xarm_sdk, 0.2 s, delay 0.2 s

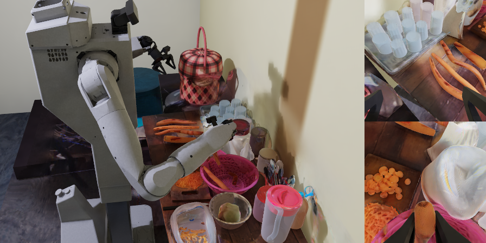R 486 -94 188, -14 61 -78, 95 30 6, 22. L 345 488 287, 57 -58 -58, -71 -71 1, 89. Camera 130 -1532 1316, 12 82 -56, 99 -14 0
right.set_servo_cartesian([486.0, -94.0, 188.5, 175.3, -38.7, 110.6])
right.set_gripper_position(207)
left.set_servo_cartesian([345.3, 488.1, 286.7, 179.2, -54.6, -44.4])
left.set_gripper_position(841)

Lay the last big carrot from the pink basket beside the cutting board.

right.set_servo_cartesian([461.1, -70.0, 179.0, 172.0, -34.3, 119.5])
right.set_gripper_position(0)
left.set_servo_cartesian([345.2, 487.9, 286.5, 179.1, -54.5, -44.4])
